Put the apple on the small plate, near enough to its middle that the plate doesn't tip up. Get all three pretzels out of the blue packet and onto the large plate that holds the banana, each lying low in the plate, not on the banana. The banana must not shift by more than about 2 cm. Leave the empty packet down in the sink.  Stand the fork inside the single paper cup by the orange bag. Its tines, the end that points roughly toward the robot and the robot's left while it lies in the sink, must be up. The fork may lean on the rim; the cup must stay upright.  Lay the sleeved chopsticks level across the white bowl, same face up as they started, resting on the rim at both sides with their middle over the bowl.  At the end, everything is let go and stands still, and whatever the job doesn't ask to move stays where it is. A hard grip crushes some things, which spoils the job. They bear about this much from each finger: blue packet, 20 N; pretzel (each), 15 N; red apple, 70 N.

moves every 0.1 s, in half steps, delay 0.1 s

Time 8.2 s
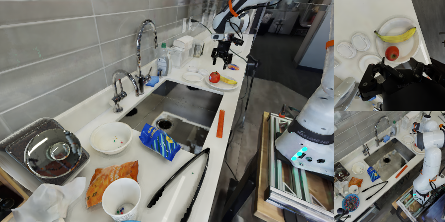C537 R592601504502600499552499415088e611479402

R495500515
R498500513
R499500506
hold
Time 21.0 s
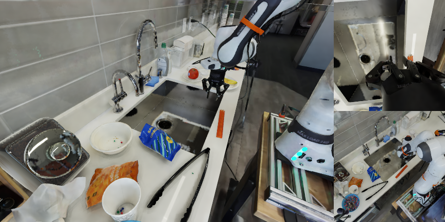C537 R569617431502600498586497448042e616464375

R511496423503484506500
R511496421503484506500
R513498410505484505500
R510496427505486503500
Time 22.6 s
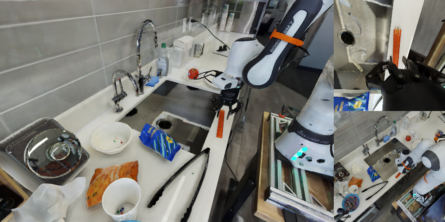C537 R574621399502600499594497466042e623461365

R496490487503498506500
R495490493503498506500
R493490497
R494490499
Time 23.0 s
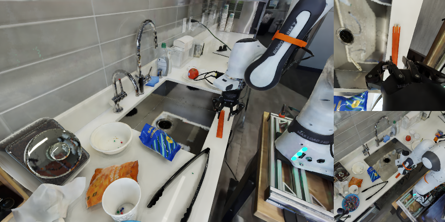C537 R575622397502600499594498467042e623461364

R494490499
R494490499
R496490499
R498494498
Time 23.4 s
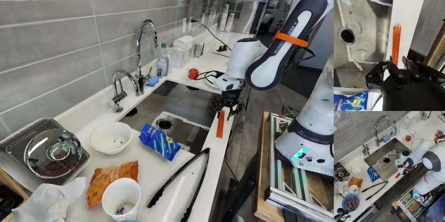C537 R574621397501600500594499467042e624460364

R498496500
hold
hold
hold
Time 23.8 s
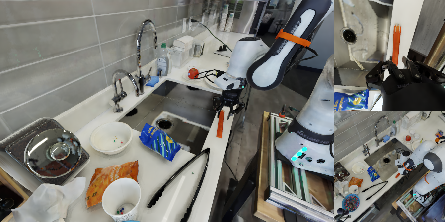C537 R574620397500600500594500467042e625460363

hold
R500508502
R498514500
R498518500
R498524500
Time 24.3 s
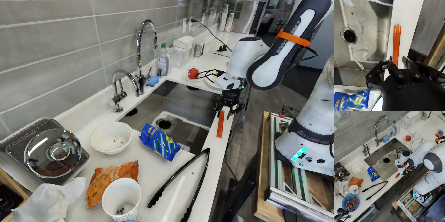C537 R574620397499600500594501467042e625460363

R498528500
R496530501
R496530501
R494532501
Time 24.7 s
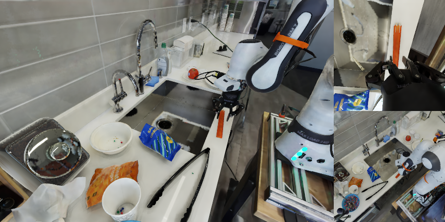C537 R574622397499600501594501466042e623461364

R494528503
R492528503
R490528504
R490526504
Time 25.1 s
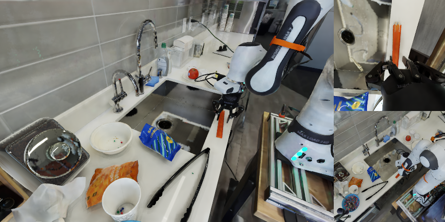C537 R574624396499600501594501465042e619462366

R490526504499496496500
R490524504499496496500
R490524504
R491524506
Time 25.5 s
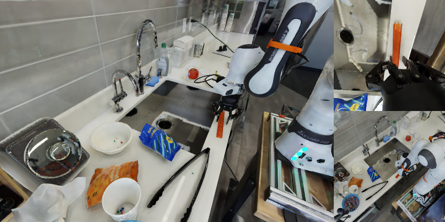C537 R574626396499600501594501466042e617462367

R491524506
R491524506
R491524506
R491526506
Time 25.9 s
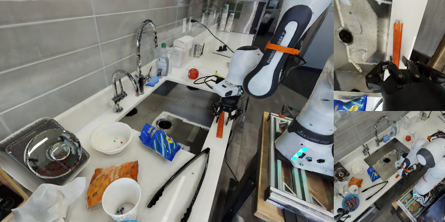C537 R574628396499600501594501466042e615463368

R500500500500500500500
hold
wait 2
R500500500500500500470
R500500500500500500470
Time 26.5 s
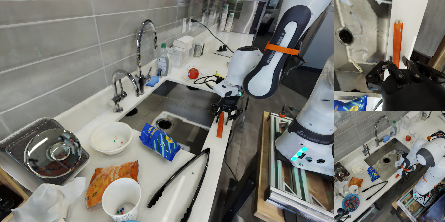C537 R574628396499600501594501466040e615463368

R500500500500500500473
R502498500500500500483e494502503
R502498500500500498489
R502498500500500498489e494502503
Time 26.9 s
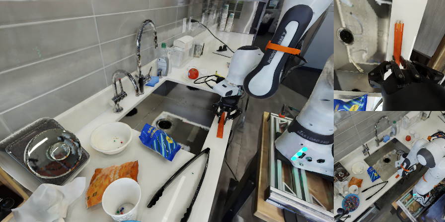C537 R574627396499600501594501466024e615463368

R502498500500500498489e494502503
Re494502503
Re494502503
Re495502505
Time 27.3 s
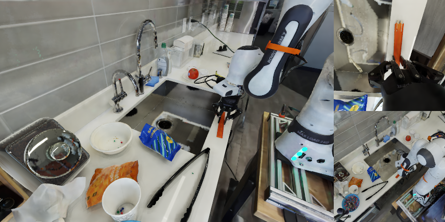C537 R574627396499600501594501465024e615463368

Re495502505
Re495502505
R502500498e495502505
R502502498e493502505
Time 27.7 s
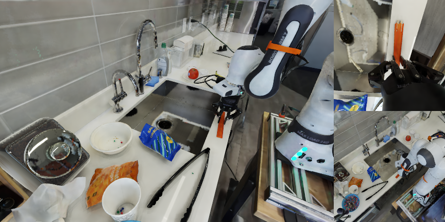C537 R574627396499600501594501466024e615463368

hold
R500500500
hold
hold
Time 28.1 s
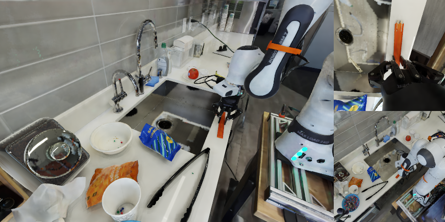C537 R574627396500600501594501466024e616463368

hold
hold
hold
hold
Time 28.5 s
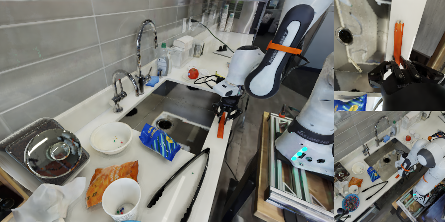C537 R574627396500600501594500466024e616463368

hold
hold
hold
R494476499
R489452496
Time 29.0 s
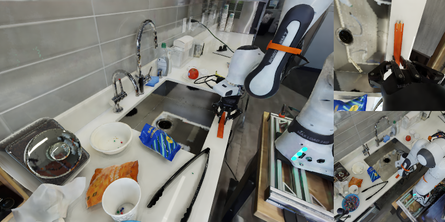C537 R574627396500600501594500466024e617462367

R468422493
R452398490501498504490
R430408482501496504490
R418428472501494504490
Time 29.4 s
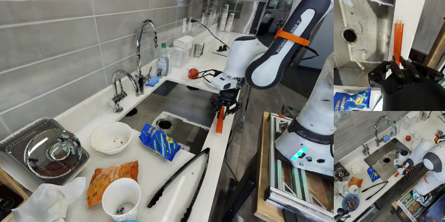C537 R570617396501600501594499466024e626460362

R410452463500492502490
R431478467
R429490468498494498490
R422494469496494499490
